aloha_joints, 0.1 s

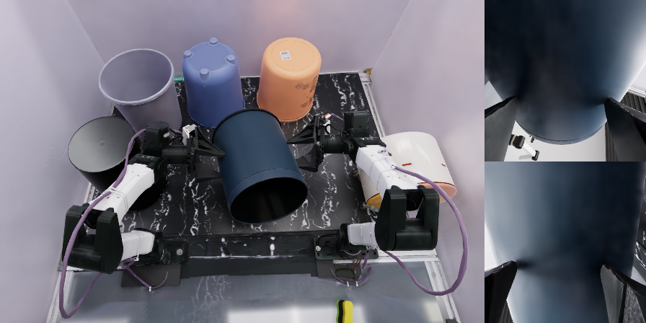R joints 0 77 46 -21 -71 53, 253 -136 212, 21 94 -27, -27 -21 -94, 87. L joints -12 73 40 -4 69 -71, 215 91 219, 9 -97 -21, 29 -17 94, 88. Camera -160 20 937, 47 0 -88, -2 -100 -1
[-0.203, 1.267, 0.691, -0.073, 1.204, -1.244, 1.00, 0.005, 1.346, 0.806, -0.372, -1.237, 0.927, 0.99]

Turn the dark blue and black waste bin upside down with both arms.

[-0.233, 1.238, 0.736, 0.127, 1.204, -1.088, 0.98, 0.058, 1.253, 0.755, -0.111, -1.373, 0.889, 0.98]
